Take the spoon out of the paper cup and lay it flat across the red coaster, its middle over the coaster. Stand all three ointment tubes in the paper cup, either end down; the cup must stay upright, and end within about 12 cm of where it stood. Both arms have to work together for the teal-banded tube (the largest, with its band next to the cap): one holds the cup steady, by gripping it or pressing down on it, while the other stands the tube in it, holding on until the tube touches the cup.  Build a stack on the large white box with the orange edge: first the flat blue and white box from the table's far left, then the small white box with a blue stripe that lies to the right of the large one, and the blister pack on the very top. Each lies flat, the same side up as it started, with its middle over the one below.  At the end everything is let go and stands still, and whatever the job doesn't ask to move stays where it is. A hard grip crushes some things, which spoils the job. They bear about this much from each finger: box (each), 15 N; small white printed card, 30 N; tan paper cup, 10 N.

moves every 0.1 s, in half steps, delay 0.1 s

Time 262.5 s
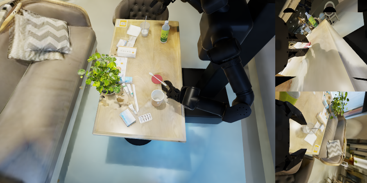C562 R525737568423559475468499595108e646718542 L548774409471551581447562442025e632698329

hold
hold
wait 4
L503474488
L508448475
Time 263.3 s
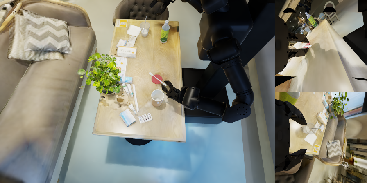C562 R525737568423559475468499595108e646718542 L548773409471551581447562442025e632698329

L506434471503492492500
L504432474508484481500
L492434475510478477500
L486440475512476473500
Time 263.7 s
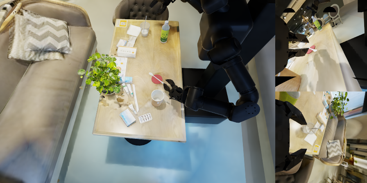C562 R525737568423559475468499595108e646718542 L550760405470550582458570442025e635693328

L478442474512476473500
L467444471510476473500
L461446469508476473500
L459450467508476473500
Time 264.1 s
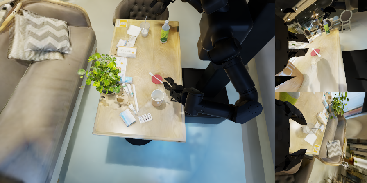C562 R525737568423559475468499595108e646718542 L545747401466548581485582444025e633690326

L459456467510476473500
L455460466510474471500
L453468462508474471506
L451472462508476471506
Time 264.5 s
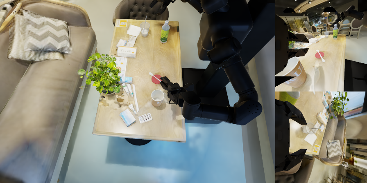C562 R525737568423559475468499595108e646718542 L536737395462549578512587451026e627684321

L446478460507476469514
L444482459507476469511
L444490459506476471517
L444494457506476471512
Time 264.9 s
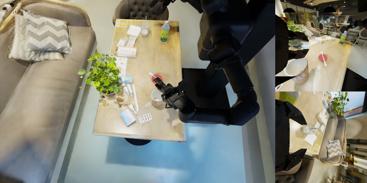C562 R525737568423559475468499595108e646718542 L525731387459552575538584462040e619677318

L444498457506476471517
L442504455506476471512
L444512457506476473517
L446516454506476473512
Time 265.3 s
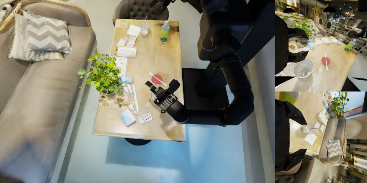C562 R525737568423559475468499595108e646718542 L513730379457557571559576475058e611673316

L450522454506476471516
L448526454506476471511
L452530456506478473516
L454534454504478474511
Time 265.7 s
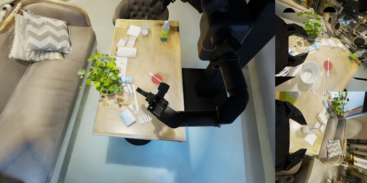C562 R525737568423559475468499595108e646718542 L502733370457561567576564490075e602670316

L456540454504476474517
L456540454504476474512
L460546455504476472508
L462548455504476474500
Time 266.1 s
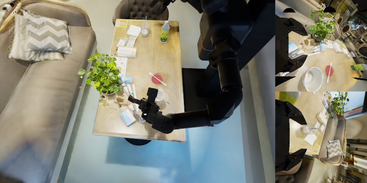C562 R525737568423559475468499595108e646718542 L492739361457566562587550507092e592667318

L466552457504476474500
L468554455504476472500
L472556458503474470500
L474558458504472472500
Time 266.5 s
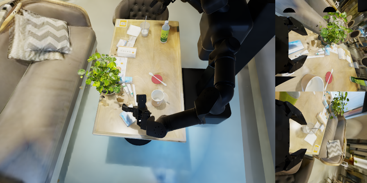C562 R525737568423559475468499595108e646718542 L484748353459571557591532526094e580665321

L488538477500484482500
L492538481501486484500
L488538481504482482500
L493536483502484482500
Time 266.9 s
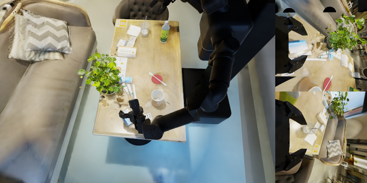C562 R525737568423559475468499595108e646718542 L479755347461575553590519540094e574666324

L495530486503484484500
L495526490503484486500
L498526494503488486500
L498520496503490488500
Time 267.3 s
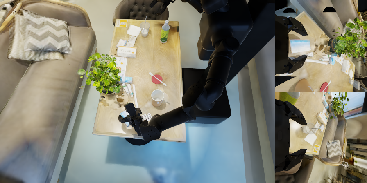C562 R525737568423559475468499595108e646718542 L478761344463578550586508550094e570668327

L498514498501494492500
L500512498501494494500
L500514500501492494500
L500518500501492492500
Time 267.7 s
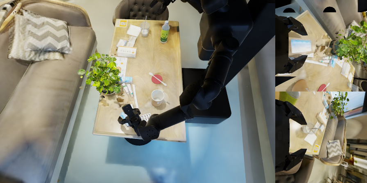C562 R525737568423559475468499595108e646718542 L477763343464579549583503555094e568669328

L500518504501494492500
L502512504
L502506502
hold
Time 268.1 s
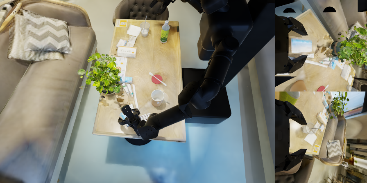C562 R525737568423559475468499595108e646718542 L477765343465581548581500558094e567669329

hold
L502502504
L502502504
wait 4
L502514500500500500495
L504528500502500500495
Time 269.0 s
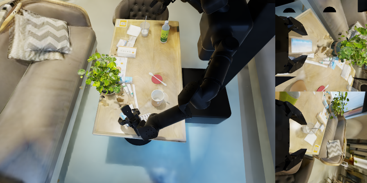C562 R525737568423559475468499595108e646718542 L477766343466580548581500558094e566670329

L504540498500500500493
L503544494498500500495
L502536496
L502528496
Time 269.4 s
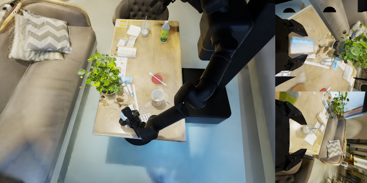C562 R525737568423559475468499595108e646718542 L477773343466580549581500558087e564675332

L502514498500500500495
L500504498500500500495
L498498498500500500493
L498498500500500500493
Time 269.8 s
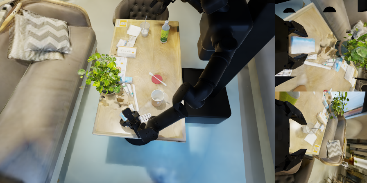C562 R525737568423559475468499595108e646718542 L478776343466580549581499558082e563677333

L500500500500500500493
L500500498500500500493
L500500500500500500493
L500500500500500500493
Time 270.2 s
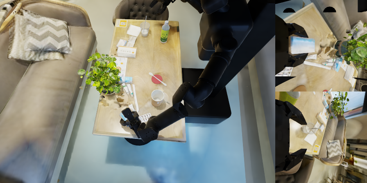C562 R525737568423559475468499595108e646718542 L478776343466580549581499558074e563677333

L500500500500500500493
L500500500500500500493
L500500500500500500493
L500500500500500500493
